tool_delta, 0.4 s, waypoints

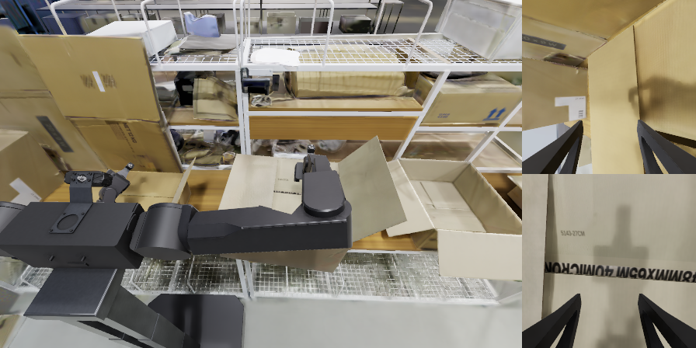R 173 657 620, -3 90 43, 99 8 -9, 57. L -711 776 723, -65 53 54, 59 80 -9, 54. Camera 1014, -1 71 70, 100 1 0

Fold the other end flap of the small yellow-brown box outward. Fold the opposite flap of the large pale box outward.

R513403542549497520501 L500500500500500500501
